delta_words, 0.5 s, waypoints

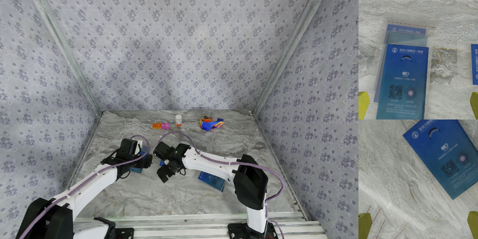R -26 732 334, -13 96 24, 76 -6 65, 92. L -197 717 392, 10 80 59, 99 -3 -14, 92. Camera 811, 1 73 68, 100 -1 0

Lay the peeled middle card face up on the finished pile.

R left 19 down 31 away 85 tipnear 4 ccw 37 open 1 L right 10 up 22 away 22 tipaway 13 cw 19 tipright 3 open 1
